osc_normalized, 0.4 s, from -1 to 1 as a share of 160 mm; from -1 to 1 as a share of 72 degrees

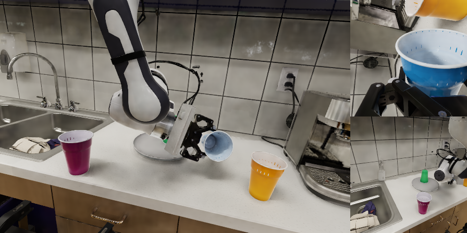R 516 -318 236, 32 -88 -34, -37 22 -90, 77. Camera -15 -265 476, 94 16 -29, 20 -98 9

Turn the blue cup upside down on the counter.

[0.000, 0.003, 0.001, 0.204, -0.554, -0.210, -0.76]
